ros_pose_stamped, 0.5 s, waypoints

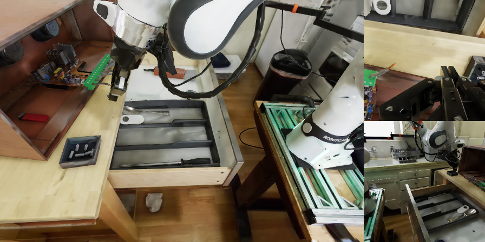R 664 20 100, 43 8 -90, -21 98 -2, 6. Camera 494 381 414, -3 -67 -74, -100 -2 6
pose: {position: {x: 0.6641, y: 0.0204, z: 0.0995}, orientation: {x: -0.107, y: 0.969, z: 0.015, w: 0.223}}
gripper: {position: 0.0058}

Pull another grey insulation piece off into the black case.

pose: {position: {x: 0.7091, y: 0.1236, z: 0.0804}, orientation: {x: -0.098, y: 0.963, z: 0.025, w: 0.251}}
gripper: {position: 0.0000}
